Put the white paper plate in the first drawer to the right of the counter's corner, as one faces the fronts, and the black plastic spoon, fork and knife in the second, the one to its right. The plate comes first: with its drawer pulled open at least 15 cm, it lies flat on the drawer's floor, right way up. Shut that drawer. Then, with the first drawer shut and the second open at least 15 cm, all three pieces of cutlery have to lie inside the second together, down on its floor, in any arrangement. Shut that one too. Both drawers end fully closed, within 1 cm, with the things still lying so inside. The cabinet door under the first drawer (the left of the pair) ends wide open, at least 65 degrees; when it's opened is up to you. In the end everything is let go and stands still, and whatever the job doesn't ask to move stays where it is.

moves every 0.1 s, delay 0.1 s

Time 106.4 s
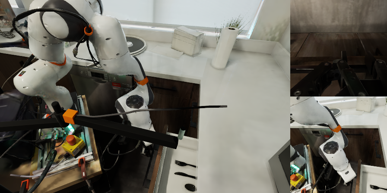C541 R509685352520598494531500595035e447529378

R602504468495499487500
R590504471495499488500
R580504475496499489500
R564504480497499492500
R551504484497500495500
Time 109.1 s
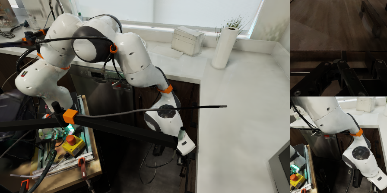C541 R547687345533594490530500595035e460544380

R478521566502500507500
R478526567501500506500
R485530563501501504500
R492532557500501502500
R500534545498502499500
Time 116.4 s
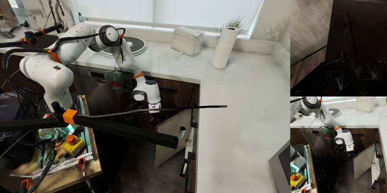C541 R523722423518595476579500561034e441576458

R502502499
R502502499
R502502499
R502501499
R499488502
R497475504
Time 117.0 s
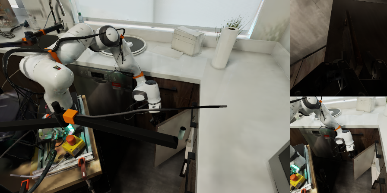C541 R524722423518595475579500561034e440575459

R494455507501499501500
R488438509502499503500
R485426504506497506500
R482421499509495508500
R485430485513492511500
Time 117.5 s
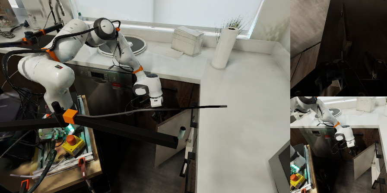C541 R527705423519595475577501563034e438565457

R488440473515489514500
R496460460519485516500
R504475451522482516500
R508496454522483514500
R512512462522484511500
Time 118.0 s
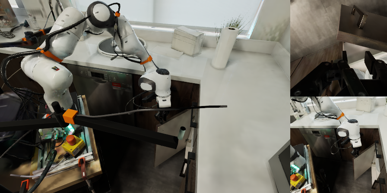C541 R527692406502600493567504574034e446549441

R511530481517486507500
R509543496513489504500
R506548508508492502500
R504549513505494500500
R502536518503496499500
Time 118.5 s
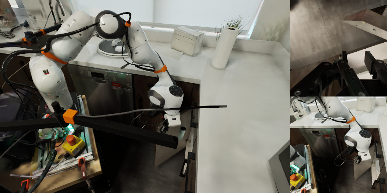C541 R528704398492599508558498581034e459552426

R501521520502497497500
R502508520502498496500
R501500520502499495500
R500497520501500495500
R497496520501500496500
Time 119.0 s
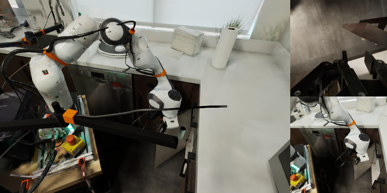C541 R526710404491599509556498583034e461557427

R496496517501500496500
R495495514501500496500
R494495515501499495500
R493494517502497495500
R488493529503493494500
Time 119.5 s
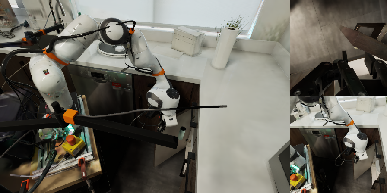C541 R525711408491599508555498584034e460557429

R484492539504490493500
R480491551504488492500
R477490560504487491500
R478490565504486491500
R479489566504486492500
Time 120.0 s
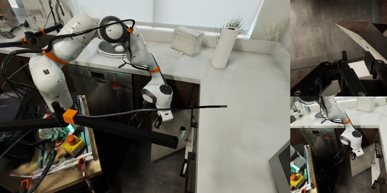C541 R519712424496599511542491590034e457555431

R483489564503486492500
R487489561503486492500
R492489555503487492500
R495489551502488492500
R499489540502491492500
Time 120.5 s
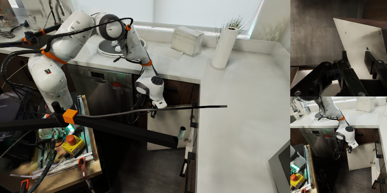C541 R514712447499599515525486596034e453553436

R503490532502493493500
R503491519501496495500
R504491509501498496500e495495503
R504492503500499496500
R503493500500499496500
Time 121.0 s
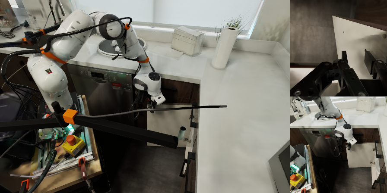C541 R514711455501599516519484597034e451553438

R502493500500499496500
R502493500500499497500
R501494500
R500494501
R500495500
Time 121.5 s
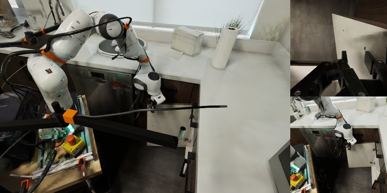C541 R515710456504599516518483597034e451553439

R498496499
R497498498
R497499498
R498500498
hold
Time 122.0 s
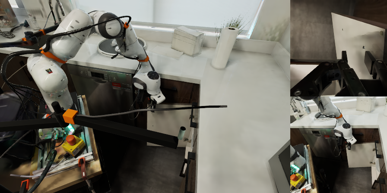C541 R514709455504599516518483597034e450552439

hold
hold
hold
R499491486500500500536
R497481471500500500536
R492461458500501500533
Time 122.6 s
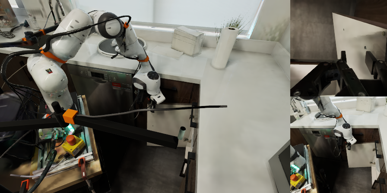C541 R514709453504599515517484597046e449549437

R488443452501501500524
R484428458502501500515
R480419466503500501506
R477426478504498502500
R476437487503499503500
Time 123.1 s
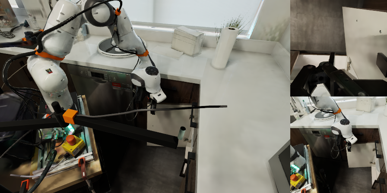C541 R513687435508599514518485597071e443534429

R479460496503499504500
R484479501502500504500
R489493503501500504500
R494499502500500503500
R498501502
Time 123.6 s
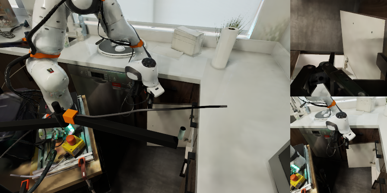C541 R508677434506598517518482597071e434523423

hold
R502500501
R503500501
R503499501
R503499502
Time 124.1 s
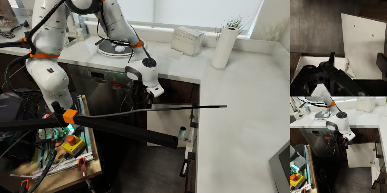C541 R508677434504599516518483597071e434523423

R503500501
R502500501
hold
hold
hold
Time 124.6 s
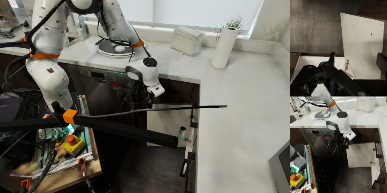C541 R508677435504599517518483597071e434523423

hold
hold
hold
hold
hold
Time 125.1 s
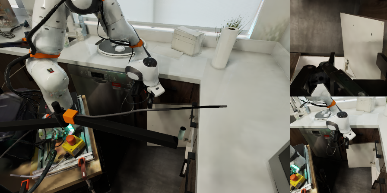C541 R508677435504599517518483597071e434523423

hold
hold
hold
hold
hold
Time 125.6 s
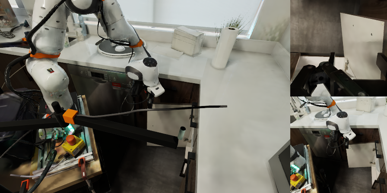C541 R508677434504599517518483597071e434523423

done
